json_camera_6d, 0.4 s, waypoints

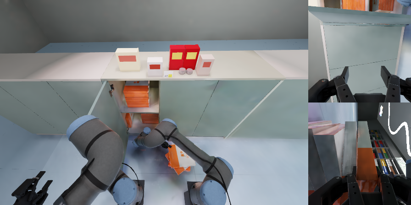R 167 465 1197, 89 33 -32, -3 -67 -75, 37. L -489 340 526, -2 -47 88, 3 88 47, 65. Camera 876, -3 -67 -75
{"right": {"position": [0.167, 0.465, 1.197], "rotation": [0.459, -0.671, 0.583, -0.027, -0.666, -0.746], "gripper": 0.037}, "left": {"position": [-0.489, 0.340, 0.526], "rotation": [0.999, -0.038, -0.002, 0.035, 0.880, 0.474], "gripper": 0.065}}

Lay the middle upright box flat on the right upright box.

{"right": {"position": [0.166, 0.464, 1.198], "rotation": [0.461, -0.670, 0.583, -0.030, -0.668, -0.744], "gripper": 0.058}, "left": {"position": [-0.489, 0.340, 0.526], "rotation": [0.999, -0.038, -0.003, 0.035, 0.879, 0.475], "gripper": 0.065}}
